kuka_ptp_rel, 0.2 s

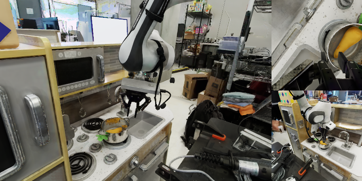R joints -1 41 -2 -115 19 161 30, 613 -37 211, 11 8 -99, 76 64 14, 29. Camera 231 397 542, 60 -72 -36, -76 -65 4

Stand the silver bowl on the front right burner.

PTP_REL {A1 -0.04, A2 -0.24, A3 0.00, A4 -0.20, A5 -0.07, A6 -0.02, A7 0.01}
GRIP(28.5)
